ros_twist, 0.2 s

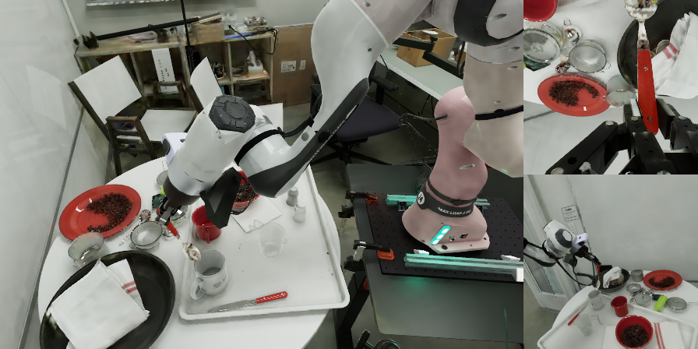R 698 163 275, 55 -8 -83, 11 99 -3, 17. Camera 444 570 778, 6 -74 -67, -100 -8 0

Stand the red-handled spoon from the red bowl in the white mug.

twist: {linear: {x: -0.001, y: -0.002, z: -0.002}, angular: {x: 0.00, y: -0.01, z: 0.00}}
gripper: {position: 0.000}
